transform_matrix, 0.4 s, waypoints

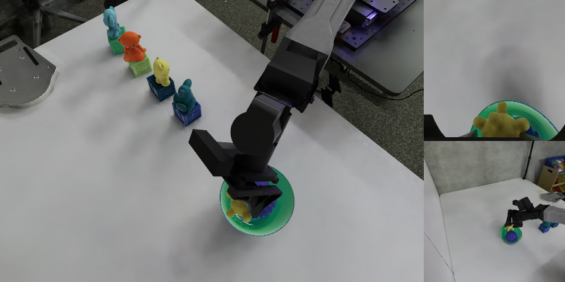R 624 208 115, 64 23 -74, -19 -88 -43, 50. Camera 756 258 627, -29 -34 -89, -75 66 -1
matrix: 0.747 -0.187 0.638 0.624 -0.415 -0.881 0.227 0.208 0.520 -0.434 -0.736 0.115; gripper: 0.050

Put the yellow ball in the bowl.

matrix: 0.754 -0.215 0.620 0.619 -0.423 -0.882 0.209 0.207 0.502 -0.420 -0.756 0.095; gripper: 0.046
